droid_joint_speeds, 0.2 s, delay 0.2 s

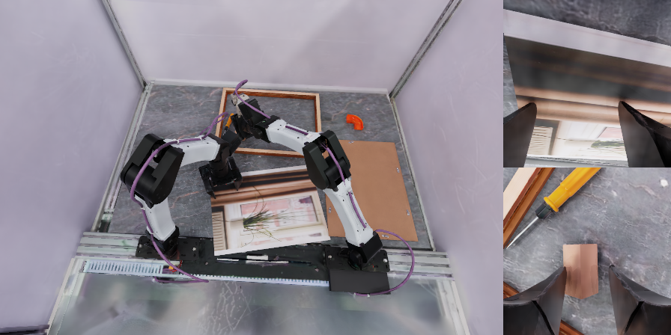R joints 41 141 111 -13 6 6, 476 95 39, 61 40 -68, 54 -84 -1, 42. L joints -30 103 57 -45 0 -55, 219 143 15, -2 0 -100, 42 -91 -1, 80. Camera -166 33 910, 48 2 -88, 6 -100 1

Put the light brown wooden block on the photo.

[0.00, 0.04, -0.08, 0.08, 0.01, -0.02, 0.38, 0.00, 0.00, 0.00, 0.00, 0.00, 0.00, 0.04]
